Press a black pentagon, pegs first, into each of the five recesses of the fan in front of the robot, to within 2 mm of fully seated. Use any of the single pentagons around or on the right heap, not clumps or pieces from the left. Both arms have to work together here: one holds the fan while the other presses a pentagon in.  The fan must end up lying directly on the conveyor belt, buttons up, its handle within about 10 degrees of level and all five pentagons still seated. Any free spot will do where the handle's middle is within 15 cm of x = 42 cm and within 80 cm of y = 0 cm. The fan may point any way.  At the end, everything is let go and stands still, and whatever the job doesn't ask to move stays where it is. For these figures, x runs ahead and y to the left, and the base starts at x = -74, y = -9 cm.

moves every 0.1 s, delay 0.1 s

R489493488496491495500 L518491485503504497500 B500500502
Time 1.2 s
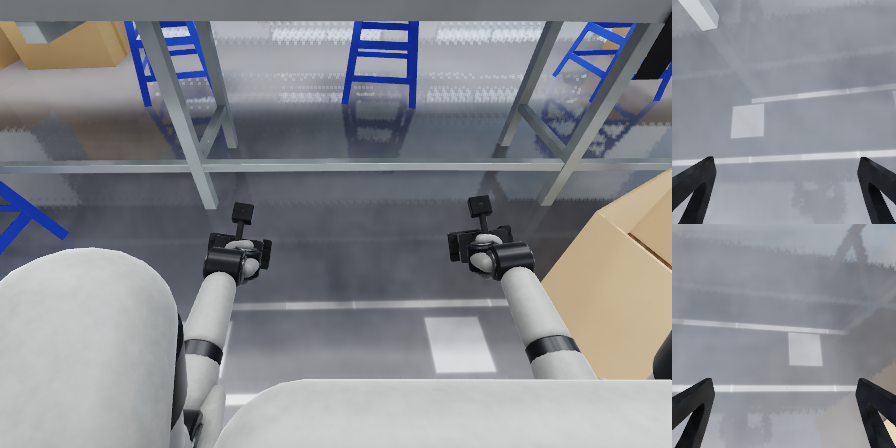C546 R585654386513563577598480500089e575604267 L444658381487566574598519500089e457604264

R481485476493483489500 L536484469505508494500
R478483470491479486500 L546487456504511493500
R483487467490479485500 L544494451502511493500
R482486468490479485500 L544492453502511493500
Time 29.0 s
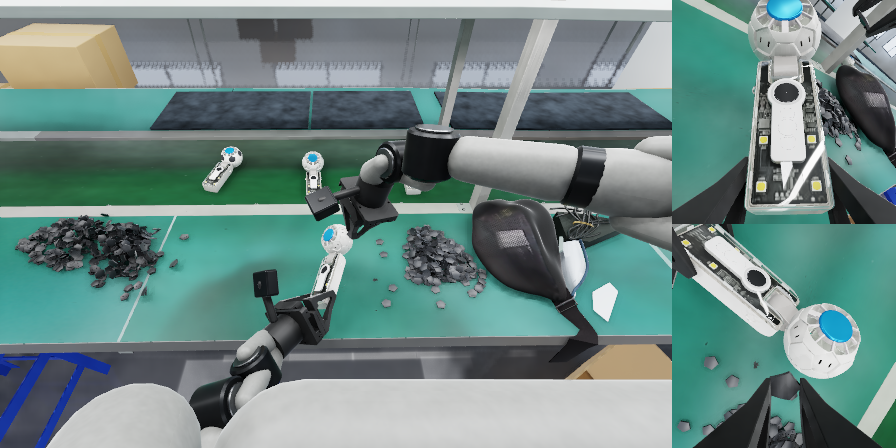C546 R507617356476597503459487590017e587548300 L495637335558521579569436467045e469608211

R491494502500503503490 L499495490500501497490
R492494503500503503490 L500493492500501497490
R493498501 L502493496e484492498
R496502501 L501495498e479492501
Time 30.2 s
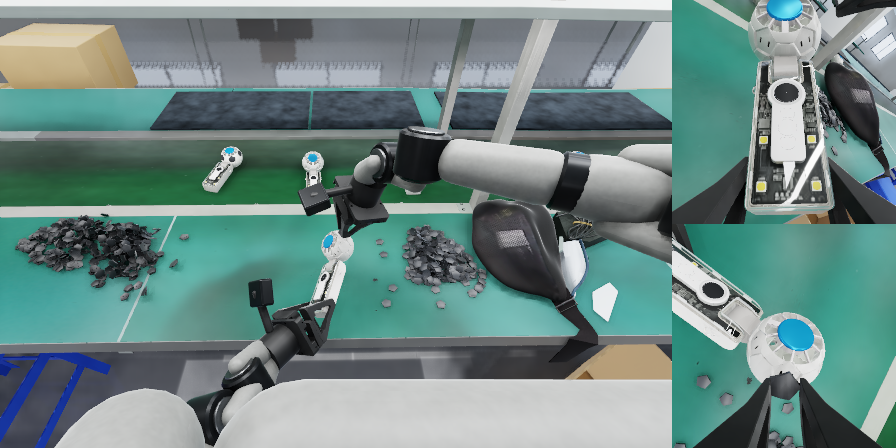C546 R503618357472596504465485592017e585550301 L495636331560519578566432467045e461605208

R499497500 L500497500
R499497500 L500497500
R500497500 L500496500
R501497500 L500496500
R500497500 L499497500
R501497500 L500497500
R500496500 L500496500
R502499503499501501490 L500496500
R504503505498501502490 L500497500
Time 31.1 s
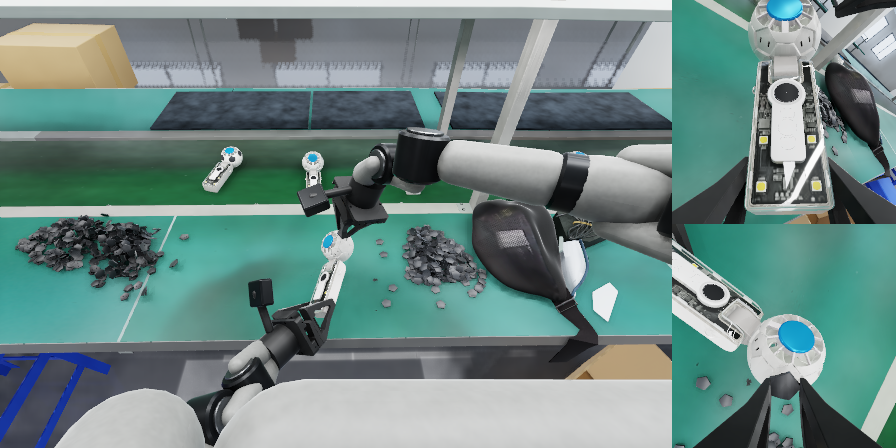C546 R503619357472596504464485592017e585551301 L495636331560519578566432467045e461605208

R503502503 L500497500
R499500501 L500496500
R497500501 L500496500
R496501500 L500496500
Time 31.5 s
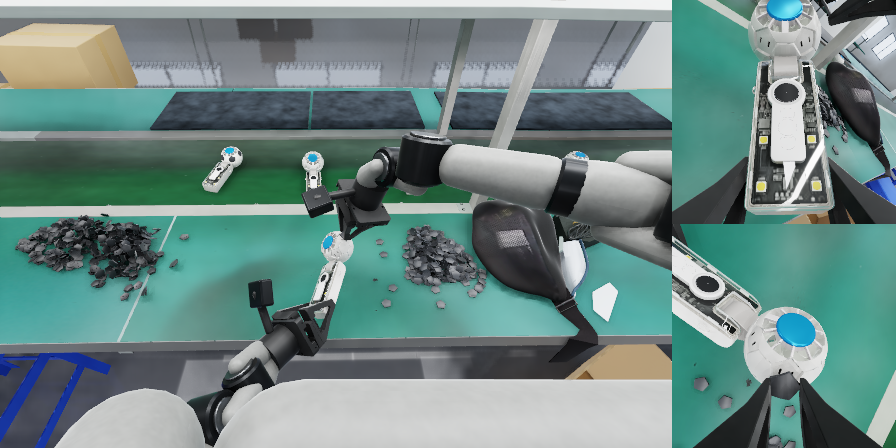C546 R504621358471596503465486593017e585552301 L495637331560520578566432467045e461605208

R497502500 L500496501
R498503501 L500496500
R497503500 L500495500
R498501500 L500495501
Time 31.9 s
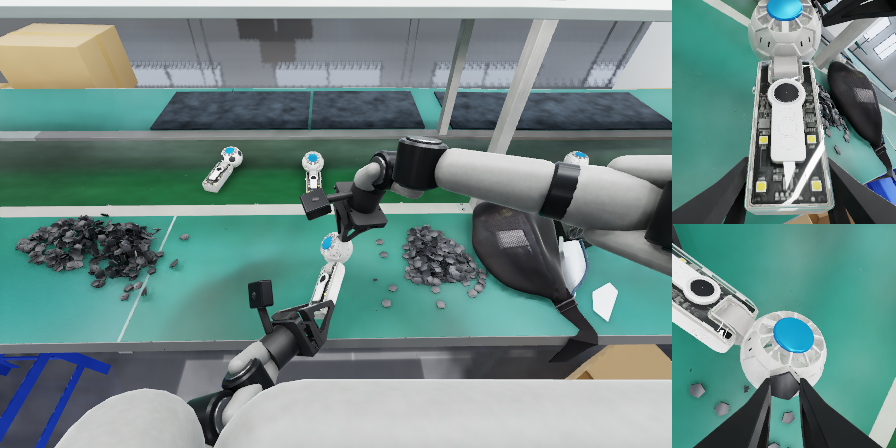C546 R503623359470595503466486593017e584553301 L495637331559520578566432468045e461605208

L501494501
R501497500 L501495500
R501496500 L501495500
R500496500 L500495500
R500496500 L500495500
R501496500 L501495500
R501496500 L501495500
R500496500 L500495500
R499496500 L500496500
R500497500 L501496500
R501497500 L501496500
R500497500 L501496500
R500496500500501501514 L501496500
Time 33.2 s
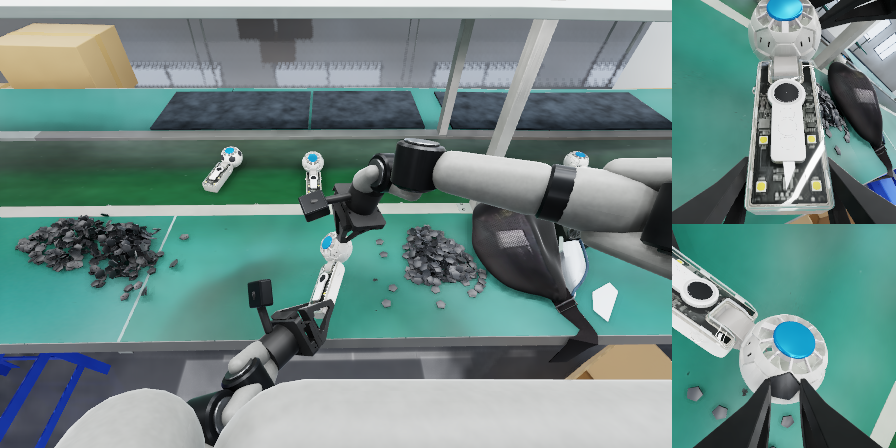C546 R502624359470595503465486593017e584554301 L494637331559520578566432468045e461605208

R501496500500501501511 L501496500
R500495499500500500508 L501496500
R500496498 L500497500e484493502
R502490497 L500497500e480492503
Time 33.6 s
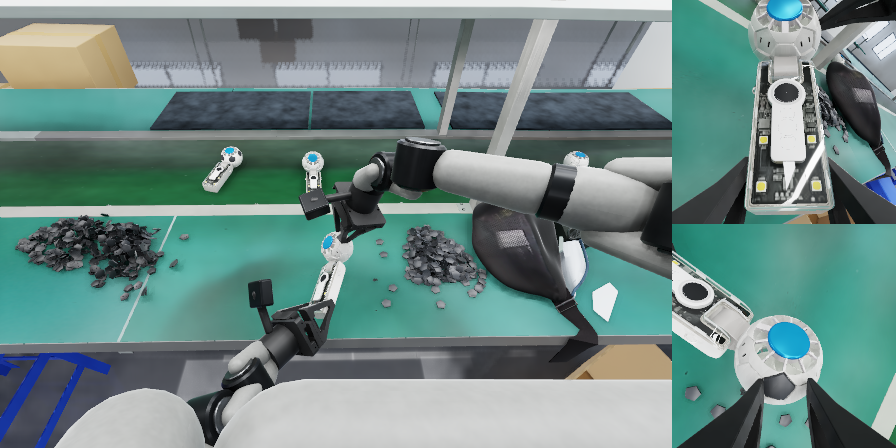C546 R502623359469595504466485593026e584554301 L495637331559520578566432467045e461605208

R504484497 L499497500
R516492503498504496500 L487502497507504506490
R529502511497508492500 L474506495514507512490
R539518519497510490500 L470509495516508516490e463483504
